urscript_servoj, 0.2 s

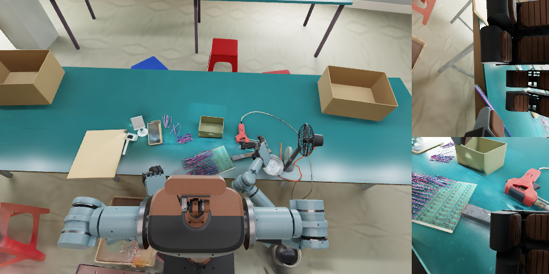R joints 107 -102 46 87 -61 -86 -66, 468 -273 122, 31 75 -58, -46 65 61, 144, tips -79 -43 124, -125 -203 92, -100 -217 86, -14 -82 62, 5 -92 53. L joints -85 -88 -32 51 -56 95 -109, 335 250 27, 38 43 -82, 68 47 56, 20, tips -73 82 101, -70 109 105, -48 122 106, -12 82 62, 8 92 54. Camera -156 -18 1219, 53 -1 -85, 0 -100 2
servoj([1.8729, -1.7813, 0.8109, 1.5145, -1.0679, -1.5095, -1.1461]) # right
rq_move(1) # right
set_thumb([-0.079, -0.043, 0.124]) # right
set_index([-0.125, -0.203, 0.092]) # right
set_middle([-0.100, -0.217, 0.086]) # right
set_ring([-0.014, -0.082, 0.062]) # right
set_little([0.005, -0.092, 0.053]) # right
servoj([-1.4870, -1.5394, -0.5647, 0.8895, -0.9801, 1.6652, -1.8973]) # left
rq_move(220) # left
set_thumb([-0.073, 0.082, 0.101]) # left
set_index([-0.070, 0.109, 0.105]) # left
set_middle([-0.048, 0.122, 0.106]) # left
set_ring([-0.012, 0.082, 0.062]) # left
set_little([0.008, 0.092, 0.054]) # left

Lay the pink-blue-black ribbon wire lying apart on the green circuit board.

servoj([1.8863, -1.7827, 0.8156, 1.5134, -1.0640, -1.5126, -1.1547]) # right
set_middle([-0.101, -0.217, 0.086]) # right
set_ring([-0.014, -0.081, 0.062]) # right
servoj([-1.4812, -1.5371, -0.5726, 0.8734, -0.9842, 1.6814, -1.9229]) # left
rq_move(215) # left
set_thumb([-0.073, 0.083, 0.100]) # left
set_ring([-0.012, 0.083, 0.062]) # left
